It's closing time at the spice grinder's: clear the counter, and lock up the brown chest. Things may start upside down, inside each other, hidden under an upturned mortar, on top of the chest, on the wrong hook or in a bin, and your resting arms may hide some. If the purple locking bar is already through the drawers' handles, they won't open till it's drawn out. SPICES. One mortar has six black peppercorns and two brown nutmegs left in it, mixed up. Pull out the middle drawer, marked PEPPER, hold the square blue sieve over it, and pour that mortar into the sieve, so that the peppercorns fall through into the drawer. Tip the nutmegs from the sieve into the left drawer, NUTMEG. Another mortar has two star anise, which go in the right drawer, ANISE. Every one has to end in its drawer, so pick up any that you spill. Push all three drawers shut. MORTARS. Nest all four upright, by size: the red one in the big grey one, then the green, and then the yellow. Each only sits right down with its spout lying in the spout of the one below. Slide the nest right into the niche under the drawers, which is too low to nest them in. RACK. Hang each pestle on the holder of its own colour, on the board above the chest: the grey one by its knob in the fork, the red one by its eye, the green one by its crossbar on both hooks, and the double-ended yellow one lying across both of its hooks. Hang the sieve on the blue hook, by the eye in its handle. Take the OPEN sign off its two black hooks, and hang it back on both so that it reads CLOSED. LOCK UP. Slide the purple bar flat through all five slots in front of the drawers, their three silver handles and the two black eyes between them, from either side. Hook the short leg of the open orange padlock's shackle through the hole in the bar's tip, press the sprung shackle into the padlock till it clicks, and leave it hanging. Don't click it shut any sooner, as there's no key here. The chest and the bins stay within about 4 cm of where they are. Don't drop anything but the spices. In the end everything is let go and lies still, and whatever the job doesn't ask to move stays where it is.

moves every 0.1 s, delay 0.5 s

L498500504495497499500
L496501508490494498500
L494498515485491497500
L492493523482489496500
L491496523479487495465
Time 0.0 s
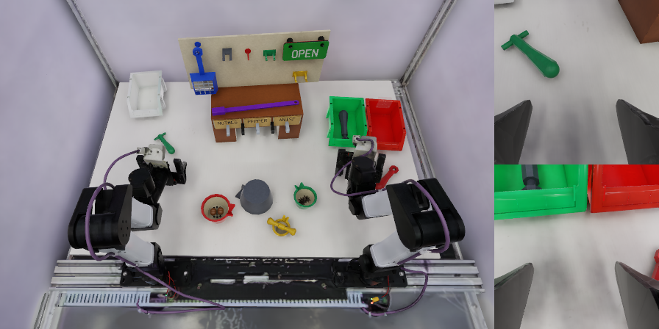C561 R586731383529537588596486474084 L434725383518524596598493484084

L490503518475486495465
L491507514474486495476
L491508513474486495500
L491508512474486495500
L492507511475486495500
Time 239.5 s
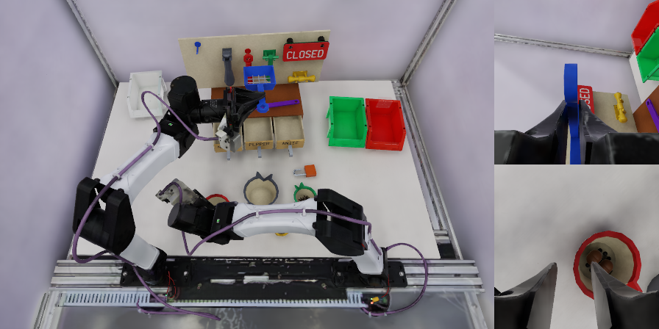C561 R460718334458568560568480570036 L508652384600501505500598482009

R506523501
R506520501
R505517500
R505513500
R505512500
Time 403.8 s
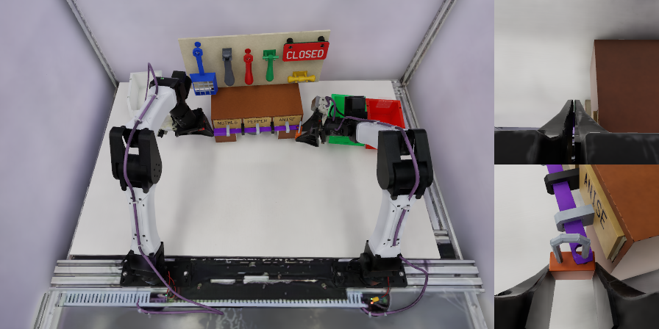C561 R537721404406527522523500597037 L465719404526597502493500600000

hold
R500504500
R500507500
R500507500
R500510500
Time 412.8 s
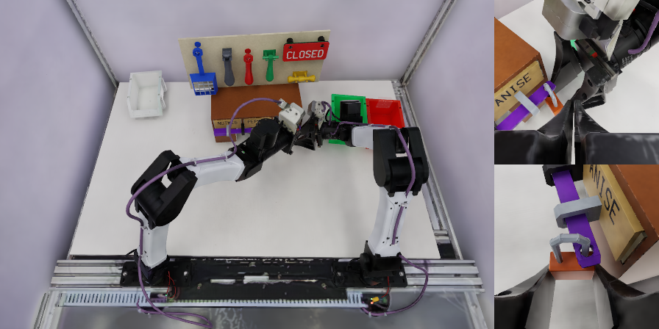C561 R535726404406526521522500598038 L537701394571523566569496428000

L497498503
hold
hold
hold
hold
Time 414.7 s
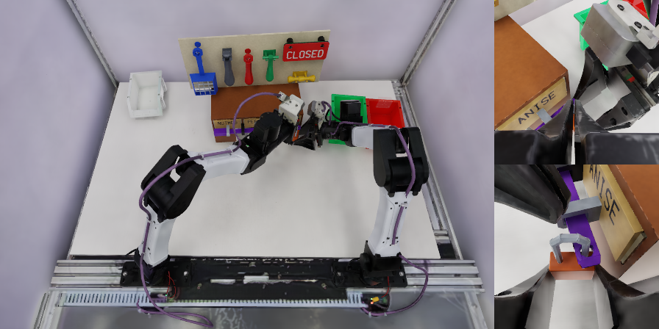C561 R535726404406526521522500598038 L537702404564521574576498435000

L502509501
L501508499498501502500
L500507499
L500507499
L500506499
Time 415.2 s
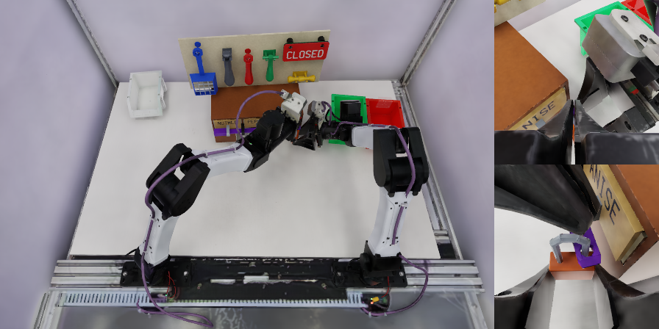C561 R535726404406526521522500598038 L539702406564520574576498435000

L500505499
L500503500
hold
hold
hold
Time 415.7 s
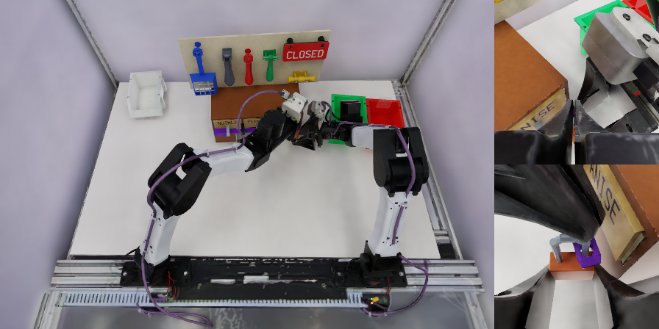C561 R535726404406526521522500598038 L539703407564521574576498435000

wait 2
L501502499
L501505499
L501508499
L501510499
L501507499
R500499500 L501505498
R500496500 L500506498
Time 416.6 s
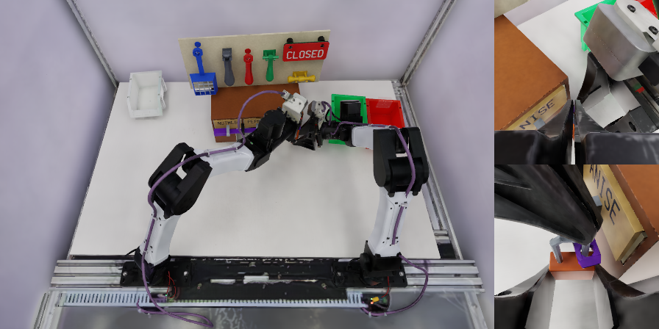C561 R535726404406526521522500598038 L539704407563522574576498435000

R500495500 L500508498
R500493500 L500510497
R500492500 L499512497
R500491500 L499515496
R500493500 L498516496
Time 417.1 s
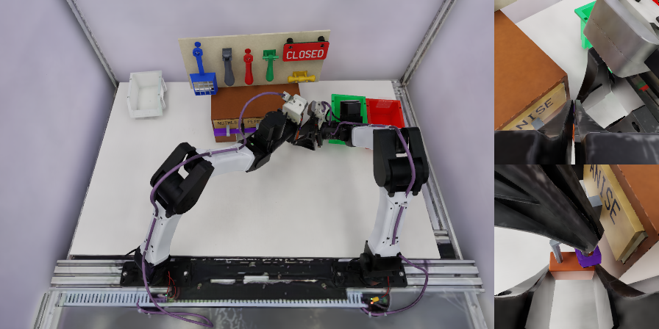C561 R535726404406526521522500598038 L539706407563523574576498435000

R500494501 L498516495
R500495501 L497517495498501503500
R500495502 L497517495498501503500
R500494502 L497517495498501503500
R500495502 L497517495498501503500
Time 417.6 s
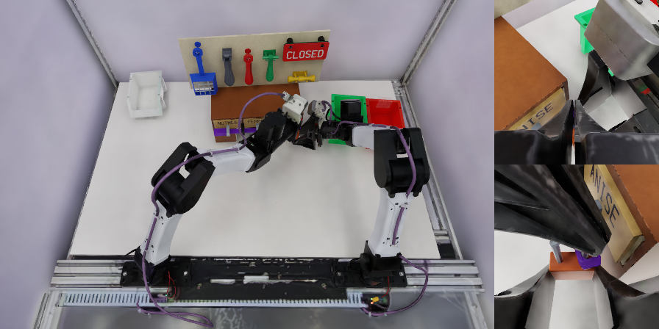C561 R535725404406526521522500598038 L540705408564520574576498435000

R500494502 L497515495497501503500
R500494503 L498513496497500503500
R500493503 L498510497498500502500
R500493503 L498510497497500502500
R500494503 L498509497497500502500
R500494503 L499509498497500502500
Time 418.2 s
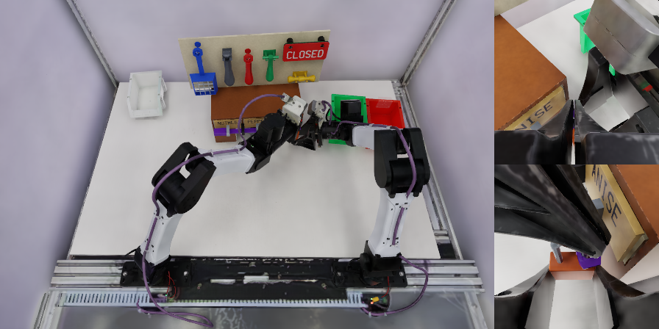C561 R535725403406527521522501598038 L540706407564519574576499435000

R500495503 L499509498497500502500
R500495503 L499508498498500502500
R500495503503500501490 L499507498
R500496503503500501490 L499506498
R500496503503500500490 L499505499
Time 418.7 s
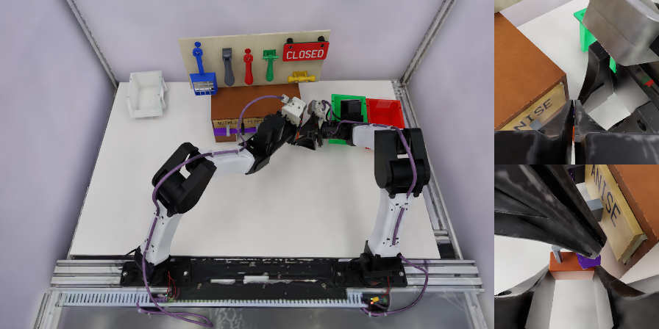C561 R535725403406527521522502597038 L539707407564519574576499435000

R500497503
R500497503
R500497503
R500497503
R500497503
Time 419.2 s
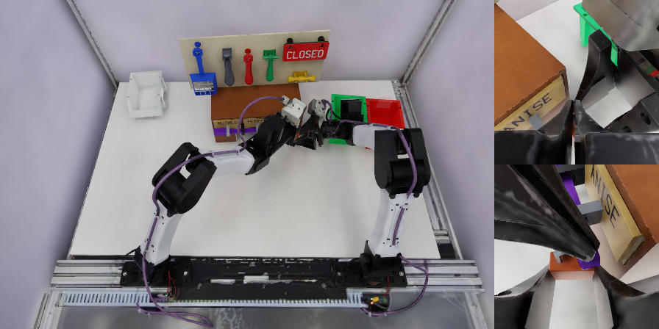C561 R535724403406528521522502597038 L539709407564521574576499435000

R500497503
R500497503
R500498502
R500498502
R500498502
R500498501
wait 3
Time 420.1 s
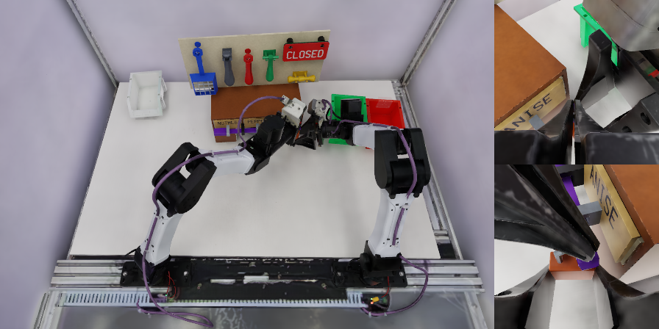C561 R535724403406527521522502597038 L539709407564521574576499435000

L500496499
L500489499
L500483499
L499477500
R500501501 L494472493
R500503501 L488469487
R500507501 L482466479
R500510499 L477466476
R500512497497500500490 L471464476500498499500
R501516494494501500490 L470450481502496496500
R501517495494501500490 L478433490507495491500
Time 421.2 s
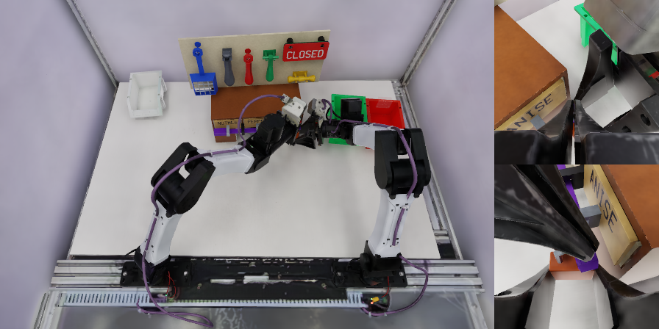C561 R535723404406527521522500598038 L538707406564523574576499435000

R501517495494501500490 L490426500510496487500
R501517494494500500490 L486432502510495487500
R501517494494500500490 L475443500508494490500
R500516495494500500490 L463446496506492491500
R500516494494500500490 L471440503508493489500
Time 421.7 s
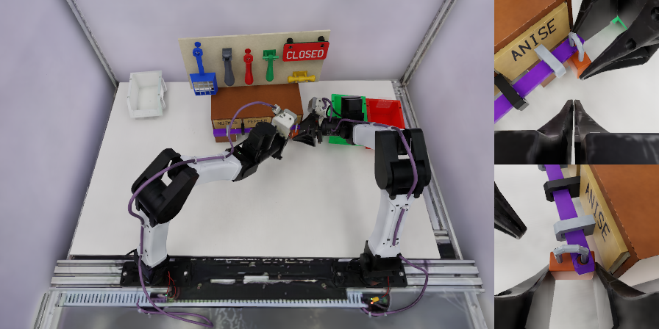C561 R535721405406525522522495598038 L526713394560540570576501435000

R500516494495500500490 L471438505509492488500
R501515495495501500490 L469443505509493489500
R501515495494501499490 L461450500507493491500
R501514495494501499490 L470450503508494491500
R501513495493501498490 L472448504509494490500
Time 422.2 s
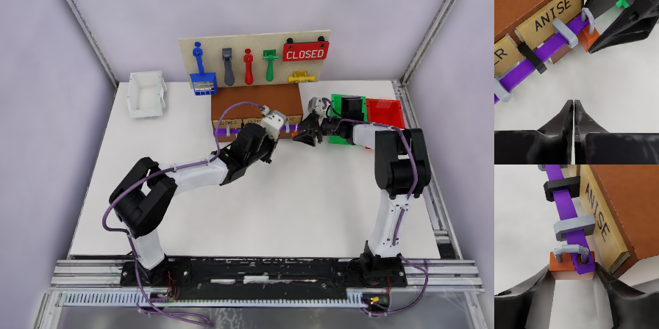C561 R535721405406525522522495598038 L518710389557544569577500436000

R502509495494501498490 L472451503508495491500
R501506495495501499490 L463455500506495492500
R501504496496501499490 L472454503508496491500
R500502496 L473453502508496491500
R500501497 L472457501508497492500
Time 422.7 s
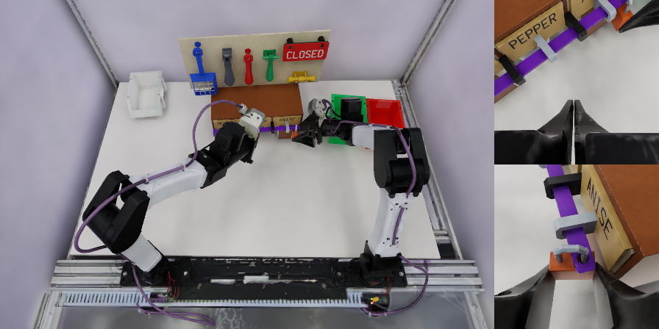C561 R535723405405524521521495598038 L502705386550547572582499443000

R500500497 L464460499506496494500
R500499499 L472459502508497493500
R500498499 L473459502508498494500
R500498499 L472462501508499495500
R500498499 L464465500507497497500
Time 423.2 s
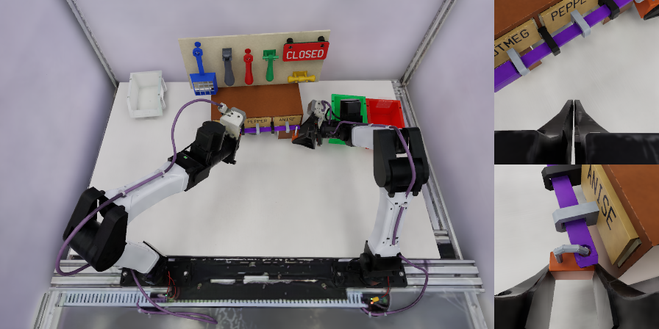C561 R535725404406526522522498598038 L489703384545551573586498448000

R500498499 L473463503509498496500
R500498500 L474463502508499497500
R500498500 L471465502507499498500
R500498500 L462466502506498498500
R500498500 L473462505509499498500
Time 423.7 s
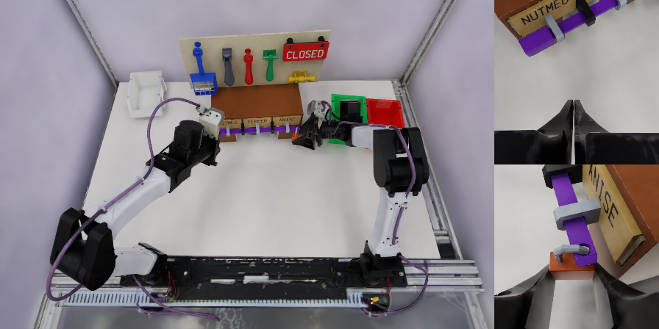C561 R535725404406527522522500597038 L473702380540557572589495455000

R500498500 L474459506510499498500
R500498500 L473458506510500499500
R500498500 L471455509511499499500
L467451512511497500500
L472450512512499501500
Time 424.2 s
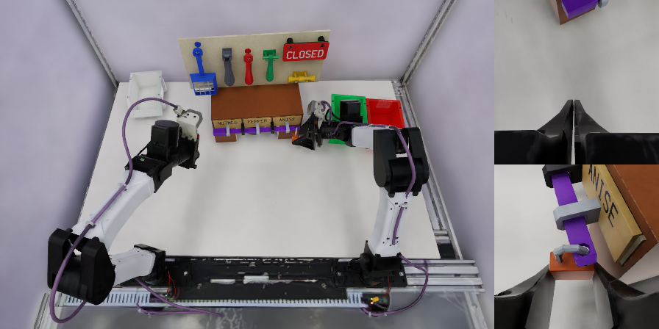C561 R535725404406527521522500597038 L457703376533564569592494462000

L480452513513500501500
L481456513512500501500
L484458514512501502500
L483457516513500502500
L486458518514500502500
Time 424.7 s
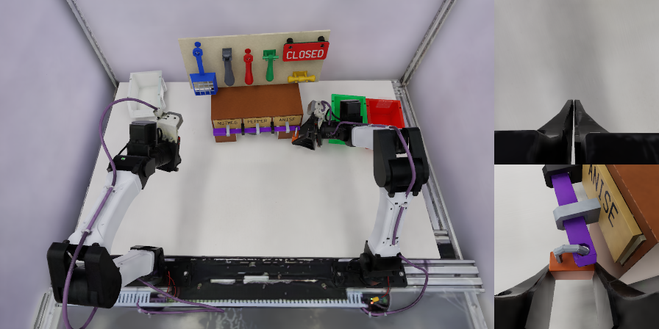C561 R535725404406527521522500597038 L444704373527571564595492468000

L489460518514500502500
L490460519514500501500
L490460520514500502500
L489459520514500502500
L489459520514500502500
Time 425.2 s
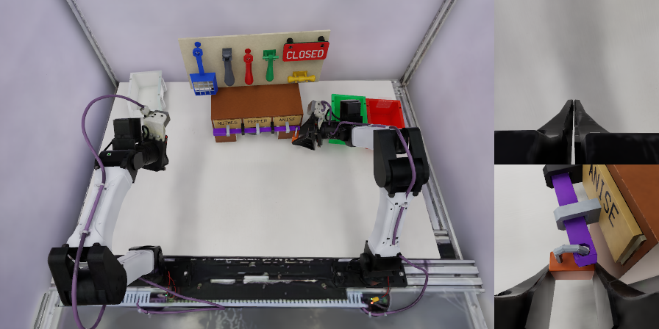C561 R535725404406527522522500597038 L436702371524576561596493472000

L489460520514500502500
L492461521515500502500
L495462521516501501500
L497462522517501501500
L497461523517501501500
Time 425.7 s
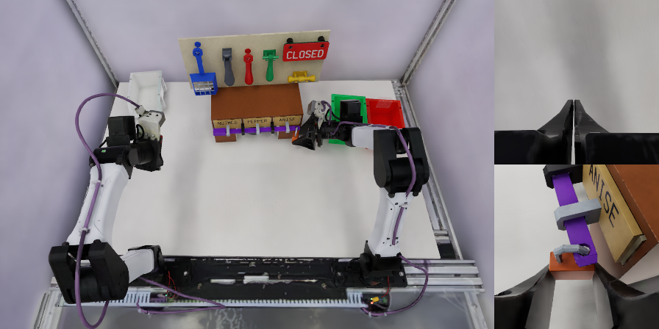C561 R535725404406527522522500597038 L433701369522578558596493474000

L497461523518501501500
L497461523518501501500
L498464522517501501500
L499471518514501501500
L499481513510500501500
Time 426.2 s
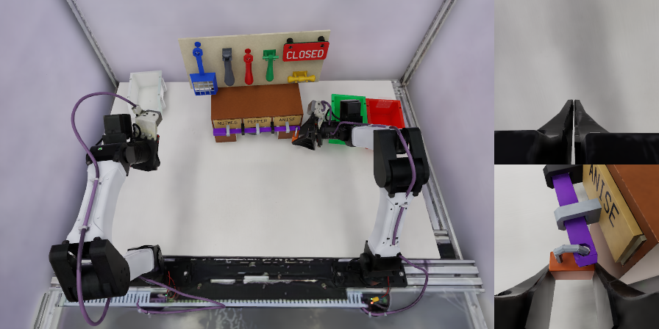C561 R535725404406527521522500597038 L431701369521580556597493475000

L499491508505500501500
L500498504
hold
hold
hold
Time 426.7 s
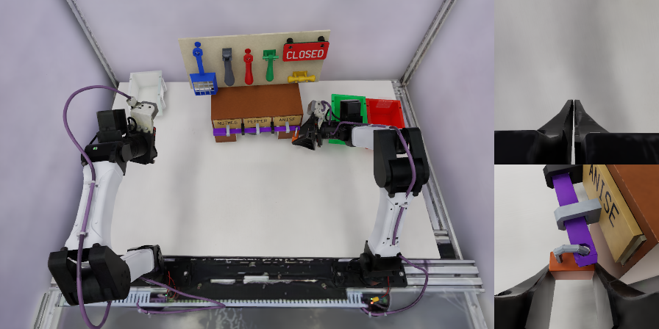C561 R535725404406527521522500597038 L430694373521574564596496474000

hold
L500502500
L499502500
L499502500
L499502500
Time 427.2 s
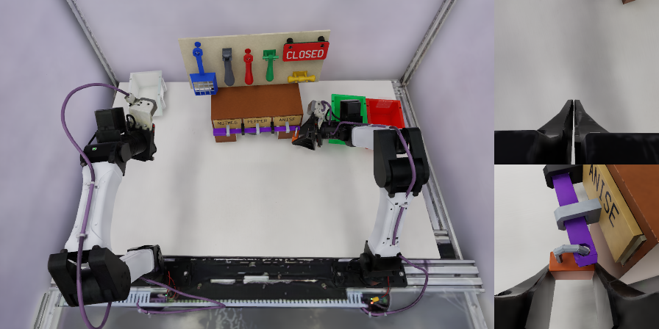C561 R535725404406527521522500597038 L430691375520570568596498473000

hold
hold
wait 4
R500499500501500500514
R500499500501500500509
R500499500501500500508
